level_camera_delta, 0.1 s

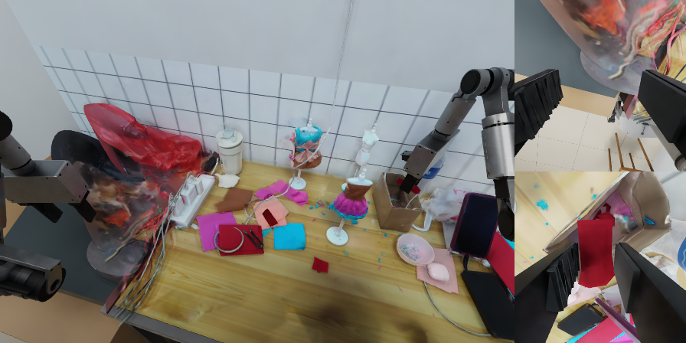R 437 500 482, 0 100 0, 76 0 64, 34. L -438 479 354, 0 100 8, 100 0 1, 72. Base. Camera 648, 0 69 73, 100 -1 0

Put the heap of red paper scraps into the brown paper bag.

R501508505501500500497 L500500500 B500500500
